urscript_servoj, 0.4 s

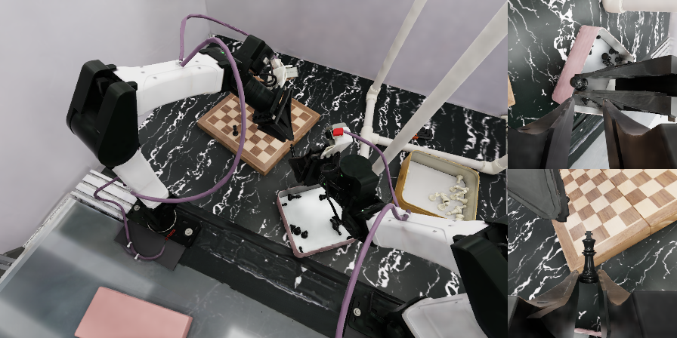R joints 50 91 32 46 -5 19, 262 39 114, 57 79 -23, 72 -61 -33, 18. L joints -18 89 68 -36 40 -24, 288 84 165, 19 -75 -64, -19 -66 72, 28. Camera -120 -10 712, 45 20 -87, 42 -91 1
servoj([0.8769, 1.5876, 0.5544, 0.8014, -0.0823, 0.3375]) # right
rq_move(204) # right
servoj([-0.3135, 1.5560, 1.1839, -0.6320, 0.6955, -0.4223]) # left
rq_move(178) # left

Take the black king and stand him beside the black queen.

servoj([0.8611, 1.5996, 0.5384, 0.8837, -0.1201, 0.3394]) # right
rq_move(222) # right
servoj([-0.3155, 1.5677, 1.1491, -0.5792, 0.6838, -0.4402]) # left
